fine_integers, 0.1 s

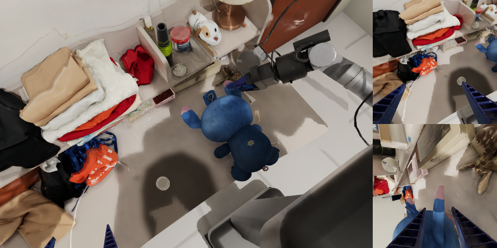R 414 -129 92, 46 71 -54, -17 -53 -83, 49. L 242 426 344, 76 -28 -58, -36 -93 -2, 103. Camera 172 228 854, 27 -18 -94, -55 -83 0
41352,-12947,9223,-21203,4669,-4146,4851,24172,42627,34440,26156,-5017,13564,10340

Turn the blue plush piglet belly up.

41434,-12739,9124,-21199,4685,-4153,4842,24172,42627,34440,26156,-5017,13564,10340
